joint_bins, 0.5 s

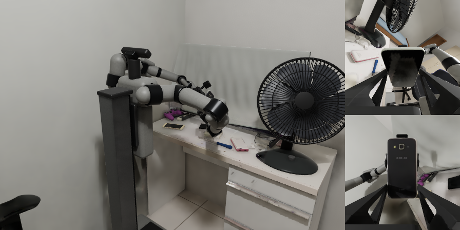R joints 5 92 -28 -133 108 -17 -56, 391 -137 219, 49 81 32, 68 -13 -72, 71. L joints -76 16 -80 -63 93 27 -69, 438 -125 262, -34 -92 -16, -68 13 72, 75. Camera -835 -954 715, 71 61 -34, 65 -76 0

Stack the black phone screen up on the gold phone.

128 128 128 128 128 128 128 87 128 128 128 128 129 128 130 175
